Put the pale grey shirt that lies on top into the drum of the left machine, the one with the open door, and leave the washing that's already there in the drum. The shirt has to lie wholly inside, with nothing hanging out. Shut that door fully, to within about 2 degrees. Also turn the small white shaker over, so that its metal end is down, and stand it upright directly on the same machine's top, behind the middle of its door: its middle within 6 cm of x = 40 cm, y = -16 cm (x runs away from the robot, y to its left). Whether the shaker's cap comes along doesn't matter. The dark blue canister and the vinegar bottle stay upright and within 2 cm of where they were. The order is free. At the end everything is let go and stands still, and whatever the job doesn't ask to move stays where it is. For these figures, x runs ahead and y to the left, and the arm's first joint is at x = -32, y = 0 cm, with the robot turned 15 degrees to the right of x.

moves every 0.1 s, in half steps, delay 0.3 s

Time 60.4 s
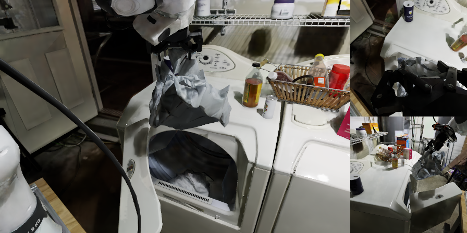C532 R499546403500573568600499501081e404474292

R519518427501486503490
R524516427501486503490
R532520418499484502490
R528518432499486502490
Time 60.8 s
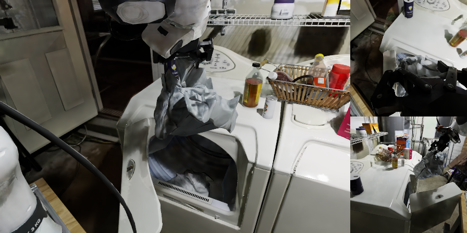C532 R504550391497572569600499505081e404475290

R529530433498486503490
R531542434498486503490
R534554429498484503490
R527546444498486503490
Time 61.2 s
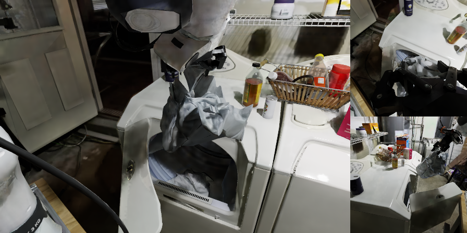C532 R509551381496571570600499508081e406475289

R521556457499486504490
R518564469502486504490
R517578470504486505490
R513566477502488504490
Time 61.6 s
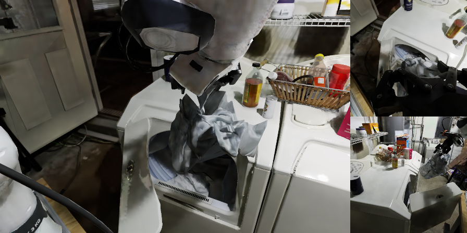C532 R514559371494571570599498510081e410474292

R507572486502490504490
R502576497504490505490
R500586500507490504490
R497574501505490503490
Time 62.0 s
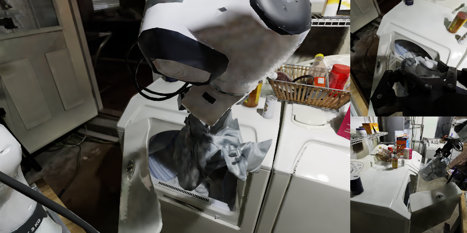C532 R517569366492571570599499513081e416473296

R496582499502492504490
R493584503505492503490
R492594504505492503490
R493580500502492504490
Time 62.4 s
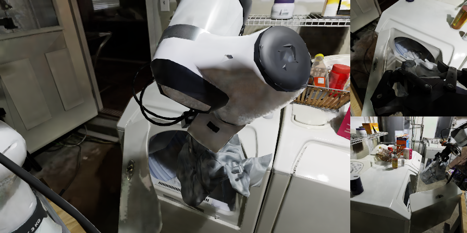C532 R518580366490569572599499514081e423472306

R497588498499492502490
R499590497499490502490
R502596497502492501490
R503582492501492503490
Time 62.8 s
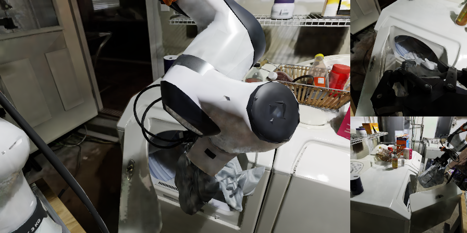C532 R516592367489566575599500515081e431474322

R503586492501492503490
R502586497503492502490
R503588499508494503490
R501572498508494503490
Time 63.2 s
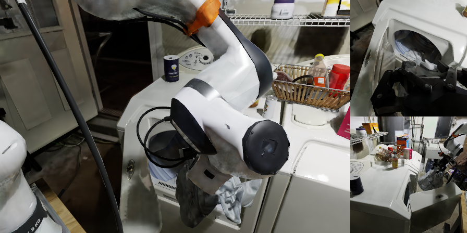C532 R516605367488566574599500517081e440479339

R499576497508494503490
R501578498508494503490
R501584503509494501490
R502568501509496501490
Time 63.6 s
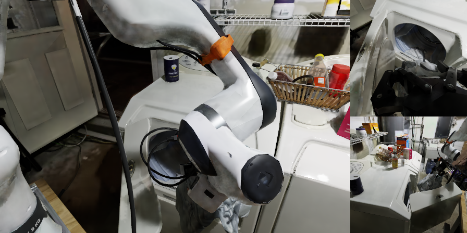C532 R516618367486565575598500518081e450487348

R500570512509496501490
R499570523511496502490
R497576534513496502490
R496560528511496502490
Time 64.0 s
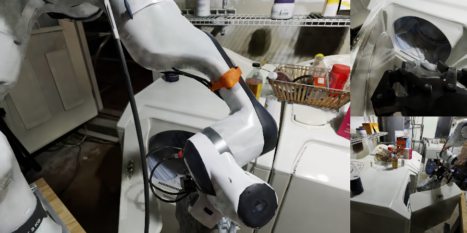C532 R516629367486563576598500518081e457495353

R494552542511496502490
R493540558513498502490
R491534576514498500490
R493522562513498502490
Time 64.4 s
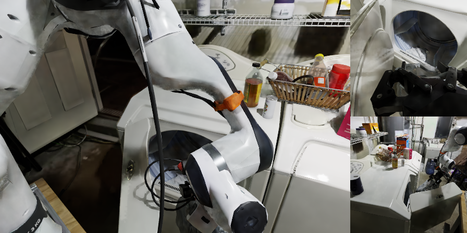C532 R515640372485561578598501519081e463503356

R490512566512500500490
R490504570512500500490
R488496583512502500490
R489496567509500501490
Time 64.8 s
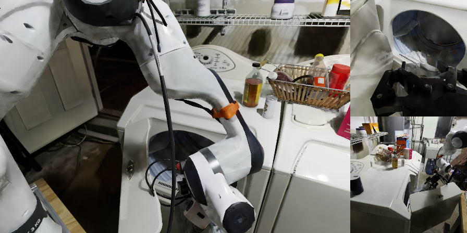C532 R513646382484557581598501519081e465508359

R487496571506500502490
R488496573504502501490
R487496585506504502490
R487496571
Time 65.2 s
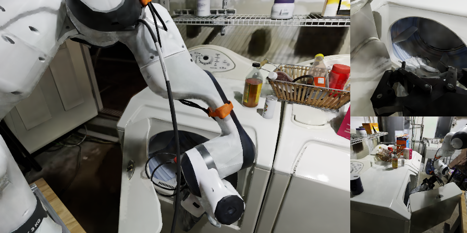C532 R511646395485551584598500518081e464510362

R486496572503502502490
R488494576502504504490
R490494584504504505490
R490494570502504504490
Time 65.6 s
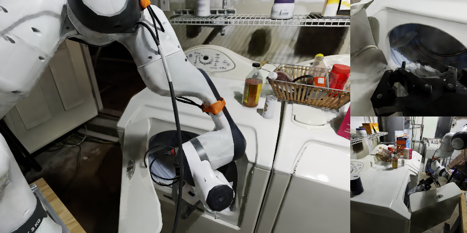C532 R510647405486548586599499517081e462510364

R496502572505504503490
R501512575508508503490
R506520583511508505490
R505524565508506505490
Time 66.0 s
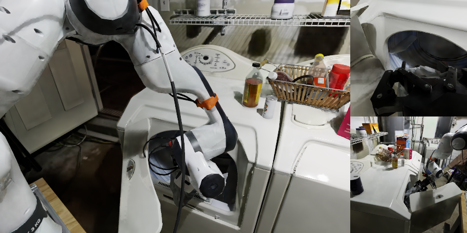C532 R508646419487545588599499515081e460511367

R513536564509508504490
R522542562514510504490
R528544564517512504490
R525544557515510503490
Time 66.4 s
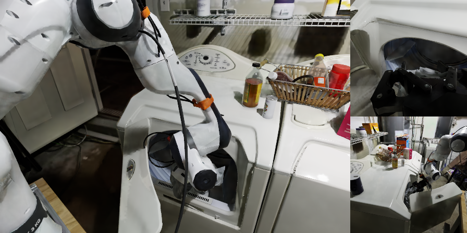C532 R508648430490539592599499511081e461515370

R523538549515508503490
R521530540513506502490
R519522534514504500490
R516516527513502499490
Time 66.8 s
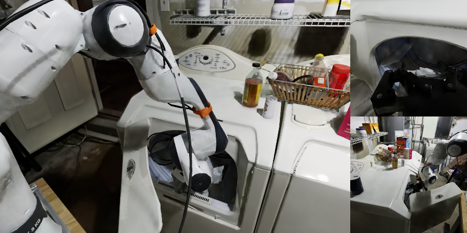C532 R510653438495534594600500505081e463522372

R513512520512502500490
R511510517510502499490
R509508515510502499490
R506506516508502498490
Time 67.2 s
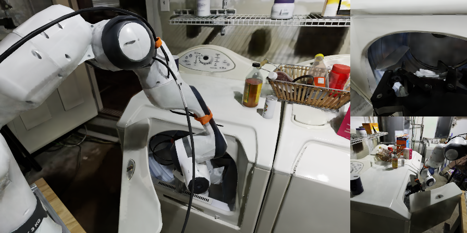C532 R512657444498530595600501502081e465528373

R506506516508500498490
R502504511508500498490
R501502506507498497490
R500500500507498497490
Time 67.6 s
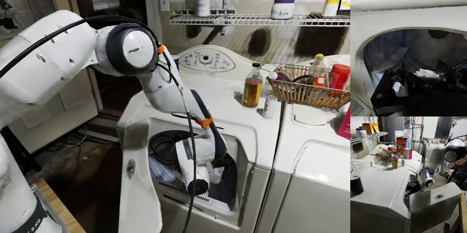C532 R514659446500527596600501500081e466531373

R501498498505498496490
R501496498
R499496497
R499496497
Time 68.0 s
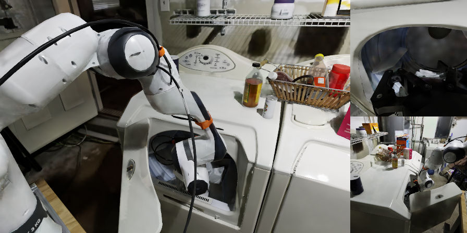C532 R514660447500526596600501500081e466533374

hold
hold
hold
hold
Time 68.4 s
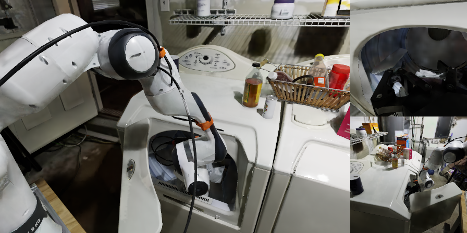C532 R514659447500524597600500500081e466533373

hold
hold
hold
hold
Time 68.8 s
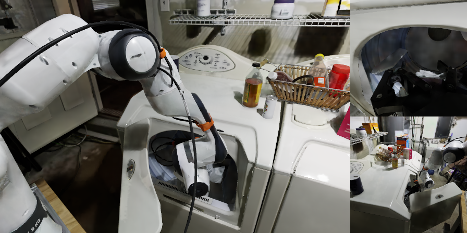C532 R514659447500524597600500500081e466533373

hold
hold
hold
hold
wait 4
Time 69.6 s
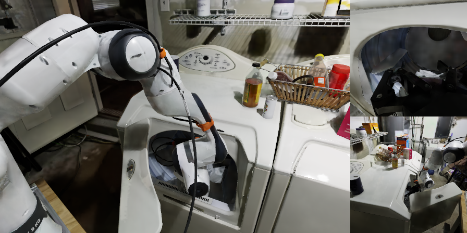C532 R514659447500524597600499500081e466533373

hold
hold
hold
hold
hold
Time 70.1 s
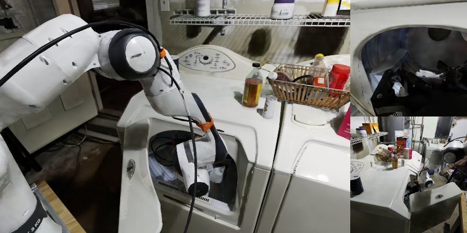C532 R514659447500524597600499500081e466533373

hold
hold
hold
hold
hold
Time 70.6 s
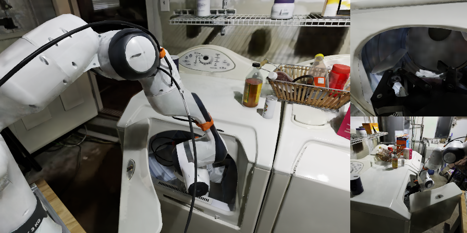C532 R514659447500524597600499500081e466533374

hold
hold
hold
hold
hold
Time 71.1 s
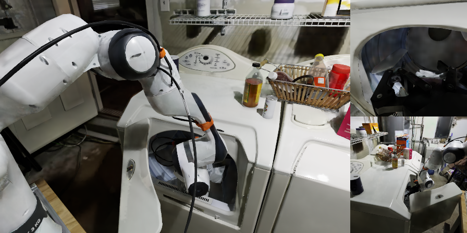C532 R514659447500524597600499500081e466533374

hold
hold
hold
hold
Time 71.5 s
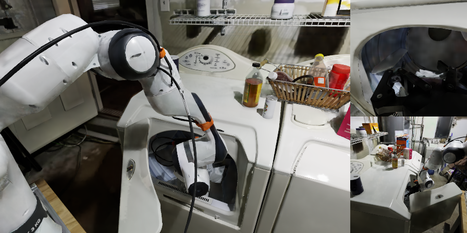C532 R514659447500524597600499500081e466534374

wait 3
R513516516503508502490
R530532531506514502490
R545556544507522500490
R556578549507526500490
R559588546506526499490
R560598540503526499490
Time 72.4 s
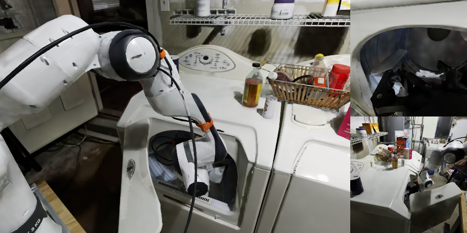C532 R516660450503523597600500497081e466536374

R563602532498526499490
R562598526497524498490
R565596528497524498490
R569594533496526499490
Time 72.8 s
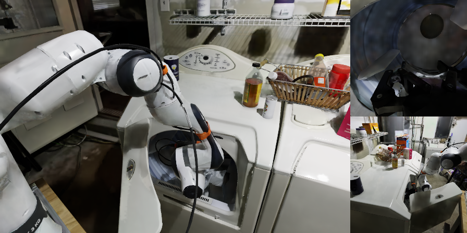C532 R521669455512521597599501488081e467546375

R570590536496526499490
R567586537494526501490
R566578534494524501490
R560568530494522501490e500600471
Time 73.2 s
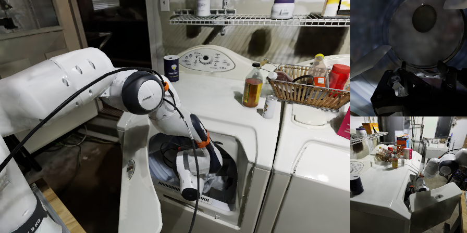C532 R528680458521524595598501478081e467557375

R552558527496520502490e501590469
R548550522497518501490
R539538509498514499490
R533536505498512499490
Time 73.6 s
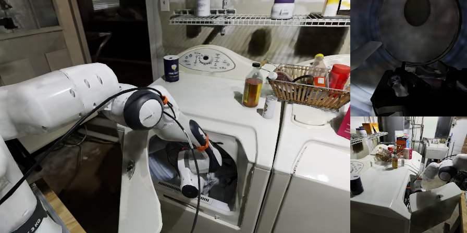C532 R535689464530527592595501469081e466568374

R528536504498512499490
R528534504497512501490
R528534504497514501490e495558475
R528532504497514501490e495558475
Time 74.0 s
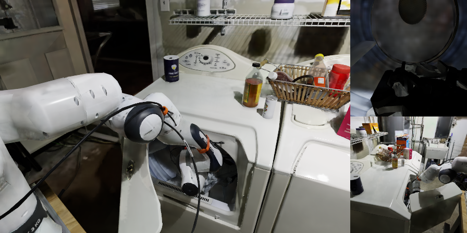C532 R538692466532528590594501466081e466574372

R527532503497514501490
R524528497497510498490
R519524493498506496490
R514522493498504496490
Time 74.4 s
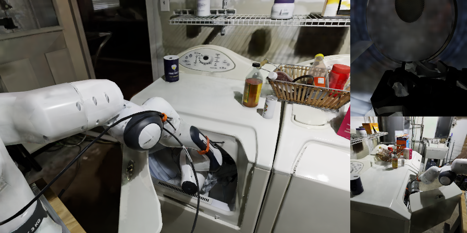C532 R541694468536529589593502462081e465579371

R511520490497504498490
R508520491497504498490
R508518491497504498490
R507516493
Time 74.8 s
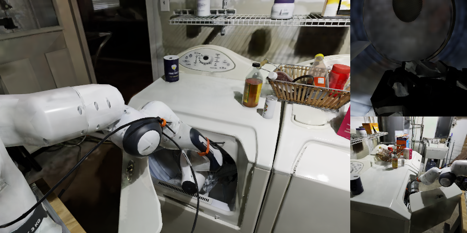C532 R542695468537528589592501461081e464582370

R506512494
R502506497
hold
hold
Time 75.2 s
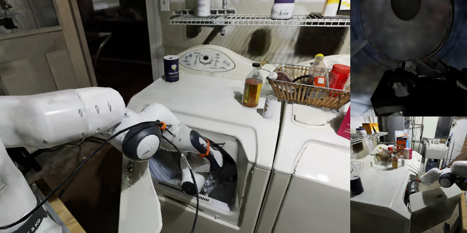C532 R543697467538529588592501460081e464584369

hold
hold
hold
hold
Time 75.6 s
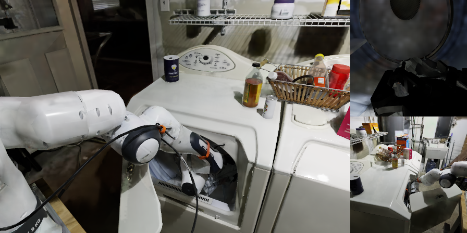C532 R543697467539529588591500460081e464585368

R497498501499500502514
R497498501499500502509
R497498501499500502509
R497498501499500502505
R497496501
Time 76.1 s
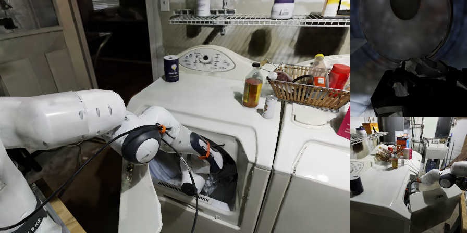C532 R543697467539529588591500460082e464585368

R496494499
R482482476499494502500
R467470452500490500500
R466468446502488501500
